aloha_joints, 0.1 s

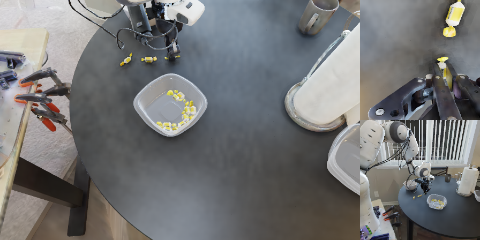R joints 12 35 3 -117 -3 151 8, 572 153 19, 0 0 -100, -18 98 0, 13. Camera 560 -374 587, 4 46 -89, 100 -7 1
[0.206, 0.608, 0.057, -2.040, -0.051, 2.642, 0.134, 0.15]

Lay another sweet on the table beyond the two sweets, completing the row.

[0.206, 0.601, 0.056, -2.051, -0.051, 2.645, 0.134, 0.01]
